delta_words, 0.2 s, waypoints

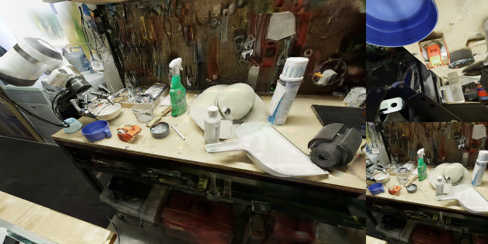R -358 267 517, 65 68 -33, 58 -17 80, 88. Camera 378, -4 56 83, 100 8 0

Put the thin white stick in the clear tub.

R right 36 near 15 tipaway 5 cw 1 tipleft 5
